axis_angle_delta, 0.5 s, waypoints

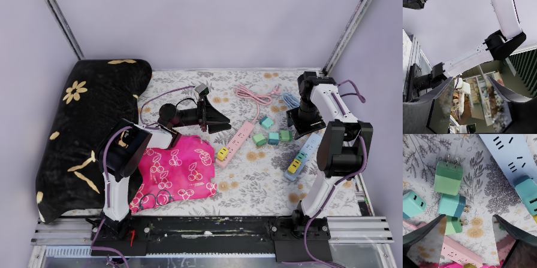R 343 -327 108, 2 -21 -98, -97 -25 4, 58. L 292 -57 249, 1 -98 19, -11 19 98, 43. Camera -178 19 964, 51 1 -86, 0 -100 -1

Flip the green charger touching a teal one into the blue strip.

right position: 3.7 1.1 -3.2; rotation: -0.37 -0.10 -0.92 19.1; gripper: 5.9
left position: 0.0 0.0 0.0; gripper: 4.4
